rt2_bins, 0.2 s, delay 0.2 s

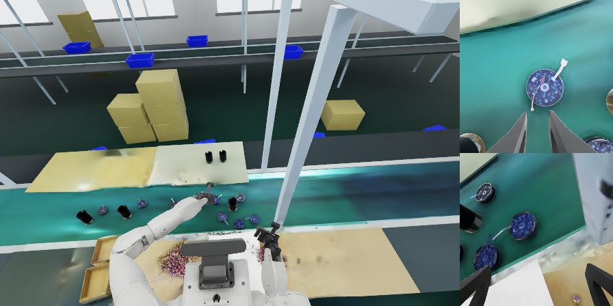R 443 -244 103, 78 1 -62, -32 -86 -41, 89. L 702 89 98, 55 -17 -81, -31 -95 -1, 21. Camera -47 -53 1291, 70 -1 -71, -4 -100 -4

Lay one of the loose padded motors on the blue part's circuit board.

0 128 128 128 128 128 128 3 128 128 130 128 127 128 193
